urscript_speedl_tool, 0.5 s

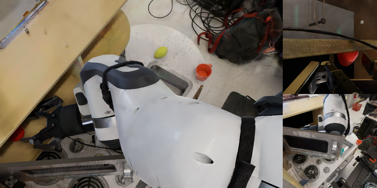R -286 705 222, -95 31 -9, 10 0 -100, 53. Camera 970, 0 91 41, 100 0 0

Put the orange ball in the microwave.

speedl(in_tool([-0.007, 0.001, -0.106, 0.00, 0.00, 0.00]), a=5)
rq_move(103)
